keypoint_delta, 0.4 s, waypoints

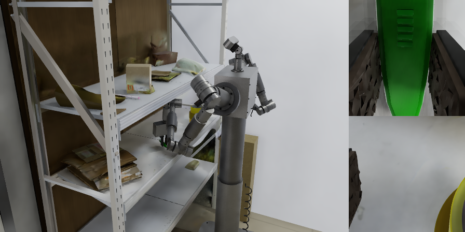R 169 706 2187, -79 58 -19, -11 17 98, 52. L -66 840 1788, -7 98 17, 87 -2 49, 20. Camera 881, 0 34 94, 100 0 0

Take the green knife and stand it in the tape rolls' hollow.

R499499503501501504501500495 L515488489468486539477485543
